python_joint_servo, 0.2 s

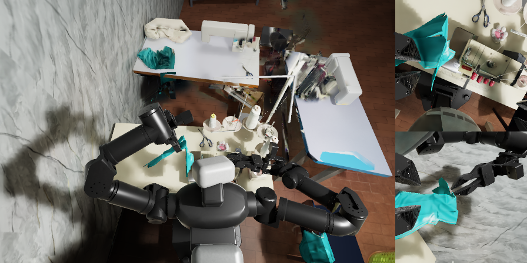R joints 123 -63 -99 -152 -103 -6 50, 231 -102 440, 17 98 8, 83 -10 -54, 30. L joints 6 141 55 -115 100 77 -60, 268 146 492, -9 -25 -96, -93 -32 17, 15. Camera -128 49 1408, 47 0 -88, -2 -100 -1
right.servo_j([2.143, -1.106, -1.735, -2.659, -1.802, -0.106, 0.869])
right.gripper.move(0.030)
left.servo_j([0.096, 2.456, 0.958, -2.013, 1.750, 1.347, -1.056])
left.gripper.move(0.015)

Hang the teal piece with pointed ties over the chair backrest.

right.servo_j([2.144, -1.322, -1.760, -2.741, -1.757, -0.129, 0.595])
left.servo_j([0.059, 2.474, 0.905, -2.019, 1.755, 1.299, -1.074])
left.gripper.move(0.000)
